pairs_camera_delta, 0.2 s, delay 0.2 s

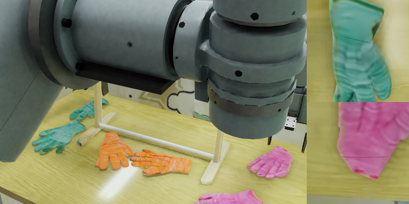R 387 118 1025, 2 87 50, -91 -19 37, 86. L -219 -52 1342, 8 81 58, 85 25 -47, 84. Camera 671, 0 -88 -48

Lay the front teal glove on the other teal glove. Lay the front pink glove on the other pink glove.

R: position x=-4 y=-5 z=-12 rotation rx=-0.1 ry=-0.1 rz=+0.0 grip=+1 | L: position x=-2 y=-10 z=-3 rotation rx=+1.7 ry=+0.6 rz=-1.2 grip=+1
